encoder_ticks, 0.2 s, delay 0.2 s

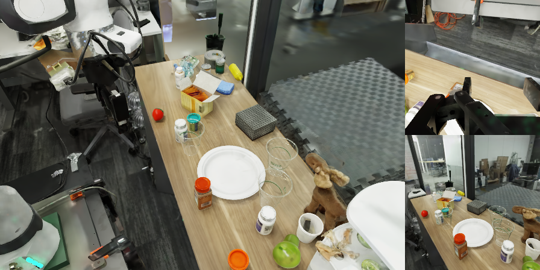R joints 1 -45 7 -150 -6 103 -1, 306 5 307, -3 -19 -98, -13 97 -18, 62. Camera 251 -506 742, 34 62 -70, 88 -48 0
2054,1542,2133,336,1977,3225,2040,62

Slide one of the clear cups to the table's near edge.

1981,1801,2208,387,2032,3448,2347,28
